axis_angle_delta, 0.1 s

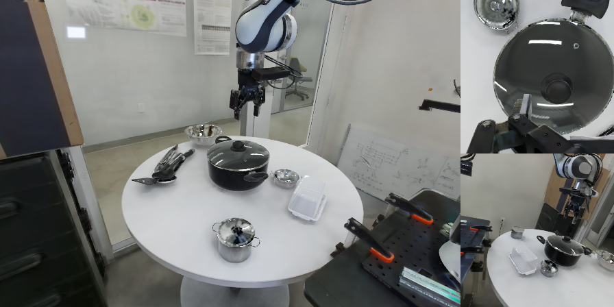R 640 66 267, -1 0 -100, -12 99 0, 82. Camera 45 542 509, 74 -51 -45, -55 -83 2

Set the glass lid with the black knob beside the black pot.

position: 1.0 -0.3 -0.8; rotation: -0.26 -0.47 -0.84 1.3
